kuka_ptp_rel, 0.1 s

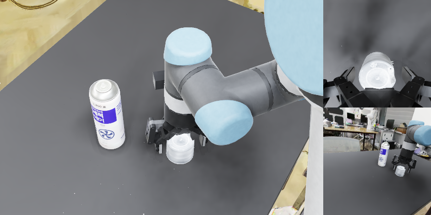R joints -208 -71 133 -152 -90 12, 435 -82 32, 0 0 -100, -65 -76 0, 85. Camera 157 344 800, 38 -49 -78, -79 -61 0

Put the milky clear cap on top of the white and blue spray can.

PTP_REL {A1 -0.01, A2 -0.07, A3 0.00, A4 0.07, A5 0.00, A6 -0.01}
